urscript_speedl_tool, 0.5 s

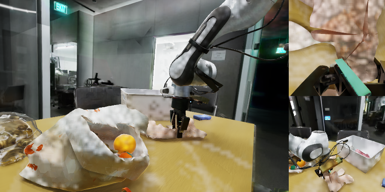R 163 245 656, 0 100 0, 24 0 -97, 46. Camera 267, 1 13 99, 100 -7 0

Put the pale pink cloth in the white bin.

speedl(in_tool([-0.010, -0.015, -0.199, 0.01, 0.01, 0.00]), a=5)
rq_move(255)
